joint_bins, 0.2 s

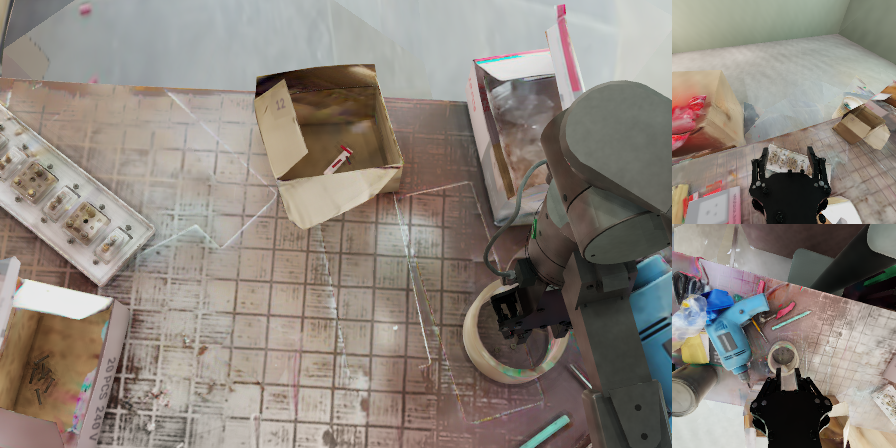R joints 128 37 -132 -106 12 -53 66, 334 -172 155, -12 -4 -99, -25 97 0, 24. L joints 12 64 -22 -125 -81 54 13, 471 333 212, 80 -23 -56, -26 -96 2, 70. Camera 149 -22 949, 31 3 -95, 9 -100 0

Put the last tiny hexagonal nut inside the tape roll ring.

done
